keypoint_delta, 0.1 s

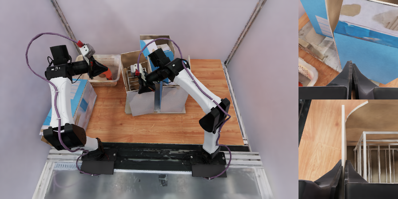R -61 656 434, -82 55 -15, -19 -2 98, 3. L -227 580 522, 83 26 49, 51 1 -86, 0. Camera 952, -2 86 51, 100 2 0

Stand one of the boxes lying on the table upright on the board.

R499501500500502504501502496 L503500501500499501500499501
